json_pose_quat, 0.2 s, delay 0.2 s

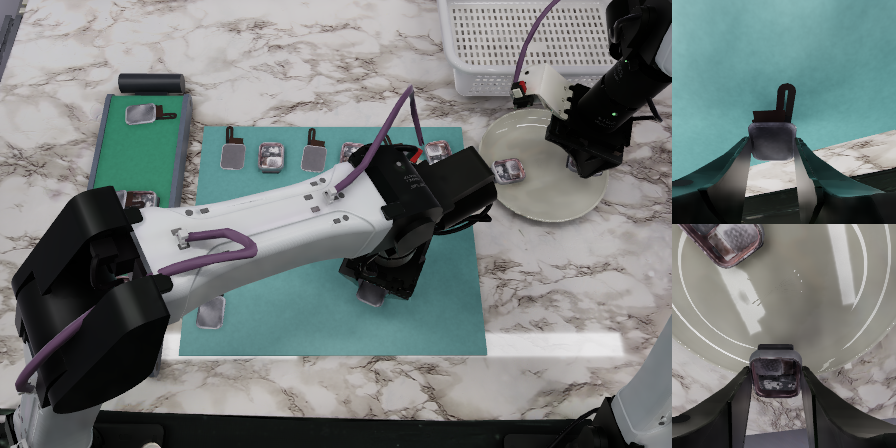R 399 -342 55, 2 16 -99, 95 -30 -3, 38. L 211 -51 61, 19 -5 -98, -36 -93 -2, 34. Camera 7 3 704, 40 0 -92, 2 -100 1
{"right": {"position": [0.399, -0.342, 0.055], "rotation": [0.059, -0.803, -0.590, -0.053], "gripper": 0.038}, "left": {"position": [0.211, -0.051, 0.061], "rotation": [0.009, 0.978, -0.183, 0.098], "gripper": 0.034}}

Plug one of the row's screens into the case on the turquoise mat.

{"right": {"position": [0.373, -0.271, 0.087], "rotation": [0.068, -0.704, -0.705, -0.042], "gripper": 0.028}, "left": {"position": [0.242, 0.010, 0.089], "rotation": [0.060, 0.951, -0.262, 0.155], "gripper": 0.023}}
